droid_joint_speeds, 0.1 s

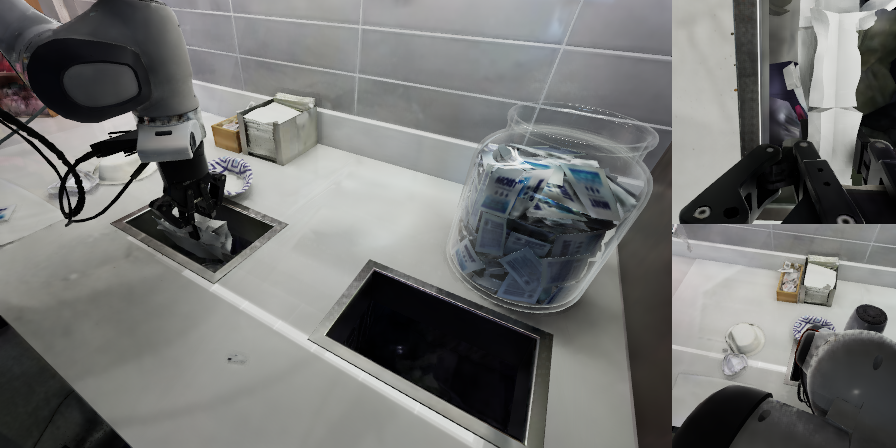R joints -17 8 5 -138 -2 147 75, 481 -109 25, -1 -1 -100, 100 6 -1, 29. Camera 233 -568 395, 66 45 -60, 57 -82 2

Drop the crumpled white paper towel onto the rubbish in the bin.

[0.01, -0.01, -0.01, -0.02, -0.06, 0.02, 0.04, 0.22]
